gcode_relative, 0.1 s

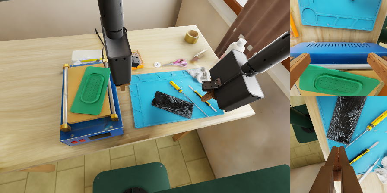R 372 -274 106, 5 26 -97, 98 -21 0, 0. L 455 -6 149, -1 -1 -100, -100 -9 1, 72. Base. Head -11 60. Camera 190 -11 489, 48 -15 -86, -17 -98 8

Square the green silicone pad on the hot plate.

T2 G91 G1 X0.2 Y0.6 Z-5.1
